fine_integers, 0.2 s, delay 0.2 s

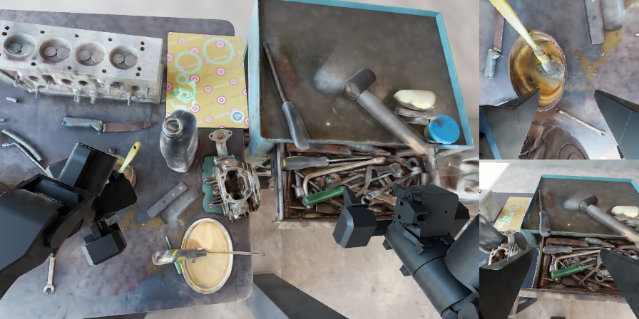R 350 -304 286, 77 2 -64, 3 -100 1, 86. L 355 186 123, 18 10 -98, -89 -40 -21, 70. Camera 298 -19 696, 25 -14 -96, -4 -99 14
34998,-30369,28631,-28419,-514,-13298,8600,35505,18626,12311,-24837,16021,-1453,7025

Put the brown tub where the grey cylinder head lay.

34999,-30365,28635,-28417,-513,-13299,8600,33913,19258,17358,-24843,16005,-1489,8562
